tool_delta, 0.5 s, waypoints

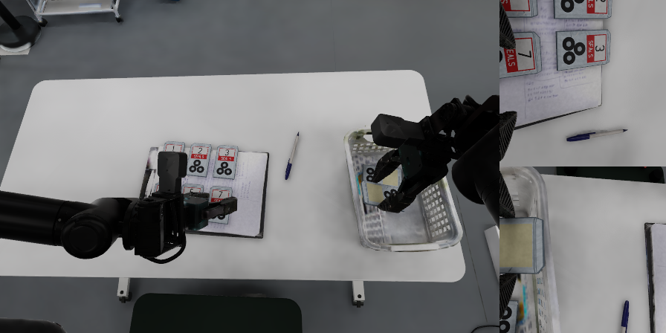R 224 727 253, -35 92 -14, 4 17 99, 57. L -123 780 272, 36 80 48, 93 -27 -25, 64. Camera 858, -6 91 41, 100 7 0

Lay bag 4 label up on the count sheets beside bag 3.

R651507480523561515484 L530539458443538499499
